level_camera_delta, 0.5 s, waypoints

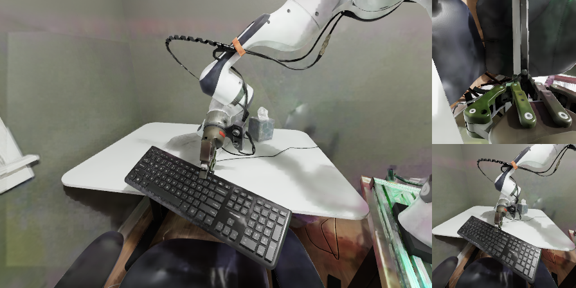R -33 298 415, -19 53 -82, -13 -85 -52, 19. Camera 440, 0 42 91, 100 -1 0

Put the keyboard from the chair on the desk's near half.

R571484555496535491481
